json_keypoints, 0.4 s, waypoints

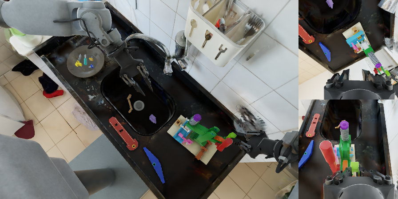R 581 -294 410, -4 51 -86, 100 9 1, 18. L 458 30 480, 3 -73 -68, 88 -31 37, 33. Camera 293 -157 1080, 23 25 -94, 73 -68 0
{"right": {"points": [585.6, -355.2, 513.5, 562.4, -295.5, 410.3, 599.8, -292.2, 410.6]}, "left": {"points": [454.0, 118.2, 561.3, 481.2, 22.2, 489.4, 434.4, 38.6, 469.7]}}

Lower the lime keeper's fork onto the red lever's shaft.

{"right": {"points": [585.8, -354.9, 507.9, 571.2, -294.7, 404.7, 591.1, -292.9, 404.8]}, "left": {"points": [454.1, 118.1, 561.4, 481.3, 22.1, 489.6, 434.2, 38.6, 469.8]}}
